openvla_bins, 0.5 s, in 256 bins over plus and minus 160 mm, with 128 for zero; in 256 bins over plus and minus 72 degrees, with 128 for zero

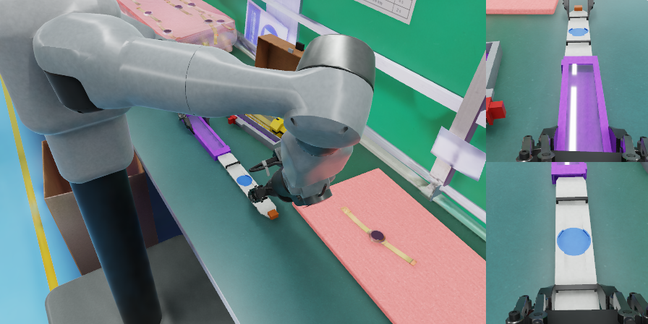R 40 87 1083, -32 21 93, 87 -33 37, 47. L -137 -107 1311, 42 89 -19, -86 33 -38, 56. Camera 793, 0 -76 -66

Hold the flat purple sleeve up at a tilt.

125 125 133 128 128 128 95 128 128 128 128 128 128 116
